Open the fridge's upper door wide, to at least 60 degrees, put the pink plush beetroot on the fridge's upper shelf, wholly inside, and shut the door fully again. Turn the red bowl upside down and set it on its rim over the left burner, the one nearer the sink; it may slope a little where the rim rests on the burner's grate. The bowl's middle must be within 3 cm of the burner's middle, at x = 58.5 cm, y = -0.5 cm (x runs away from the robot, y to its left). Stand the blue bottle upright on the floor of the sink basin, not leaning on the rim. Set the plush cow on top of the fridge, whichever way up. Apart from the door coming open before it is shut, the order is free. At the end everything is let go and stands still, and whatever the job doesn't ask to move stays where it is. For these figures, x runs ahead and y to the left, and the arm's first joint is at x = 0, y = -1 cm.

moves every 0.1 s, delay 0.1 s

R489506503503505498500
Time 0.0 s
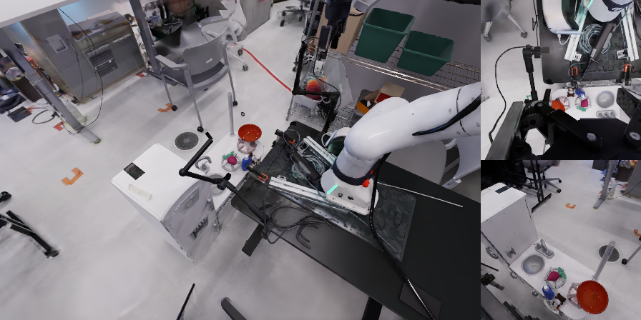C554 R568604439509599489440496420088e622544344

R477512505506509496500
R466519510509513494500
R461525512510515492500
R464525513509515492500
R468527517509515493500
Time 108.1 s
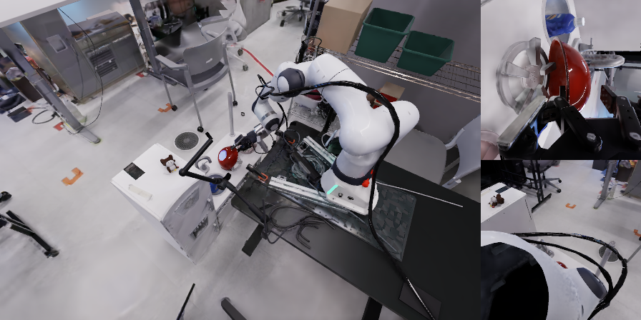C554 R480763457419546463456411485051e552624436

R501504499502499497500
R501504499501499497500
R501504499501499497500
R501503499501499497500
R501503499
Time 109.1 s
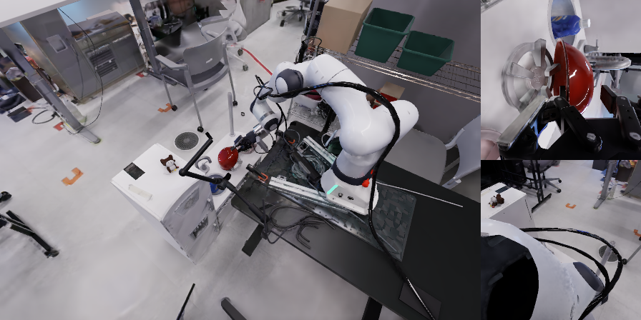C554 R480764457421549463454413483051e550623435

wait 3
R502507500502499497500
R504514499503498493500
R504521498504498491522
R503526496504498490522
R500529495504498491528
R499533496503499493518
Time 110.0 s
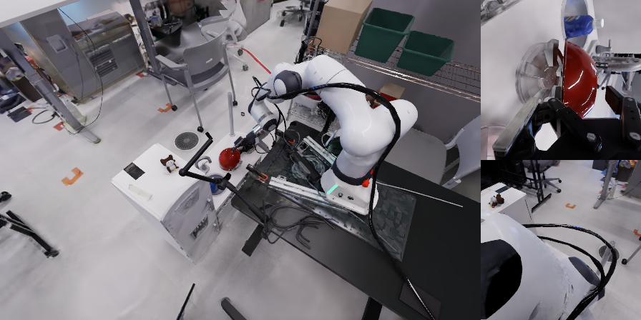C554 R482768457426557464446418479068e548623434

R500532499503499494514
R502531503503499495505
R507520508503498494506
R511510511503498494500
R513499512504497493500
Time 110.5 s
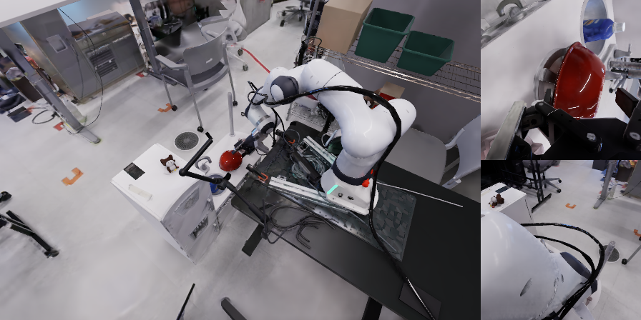C554 R484775456432565466440424475087e545625431

R513490512504496493500
R508473510505496491500
R504460507506497490500
R499447501507498489500
R496439495508498488500
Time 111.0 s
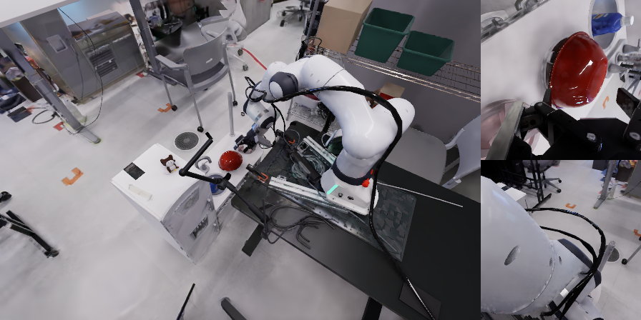C554 R487769463439573470434432469088e542617429

R497435489508499489500
R499434484507500490500
R503453485505500493500
R506472487502500496500
R508489491
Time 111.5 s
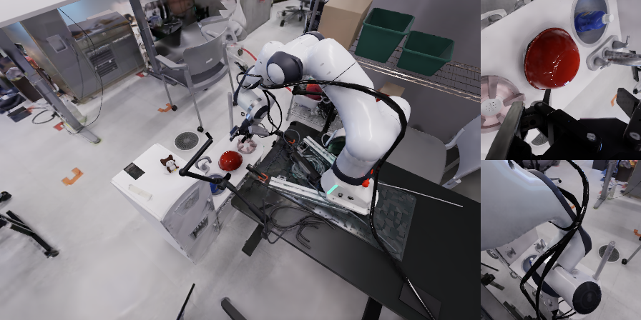C554 R483748462448583478426444463088e537596421

R508500495
R505503498
R501503500
R498502501
R498501501
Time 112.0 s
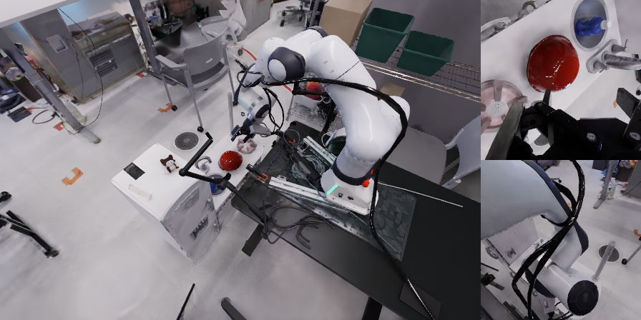C554 R486746460450583478425445463088e537592419

R498501501
R498501501
R498501501
R498501501
R498501501
R497501501
R497501501
R498501501
R499502501
R500502500
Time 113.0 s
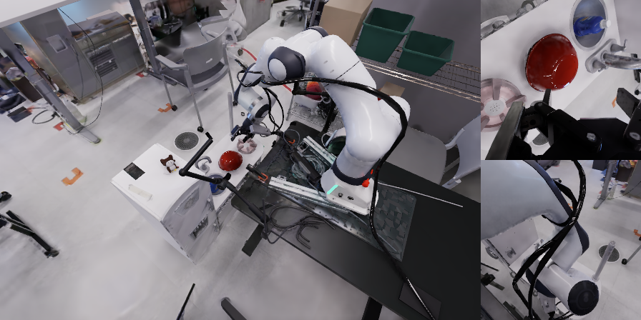C554 R486746460449583478426444463088e537592420

R500502500
hold
hold
hold
hold
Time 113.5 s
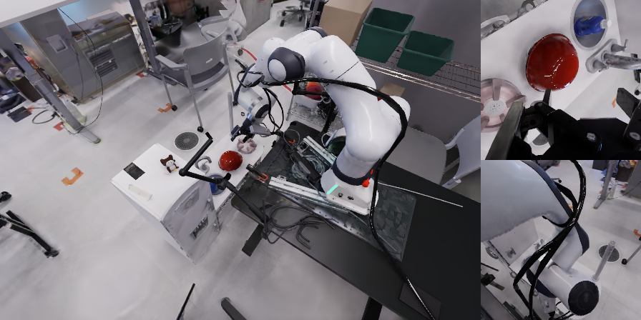C554 R486747460449583478426444463088e537592420

hold
hold
hold
hold
hold
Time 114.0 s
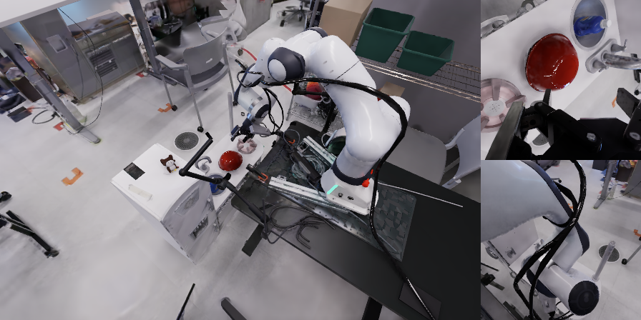C554 R485747460449583478426444463088e537592420

hold
hold
hold
hold
hold
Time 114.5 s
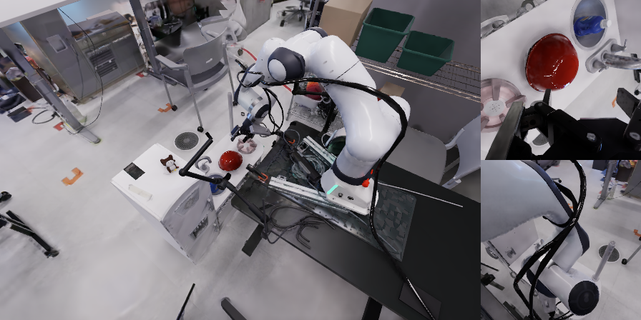C554 R485747460449583478426444463088e537592420

done
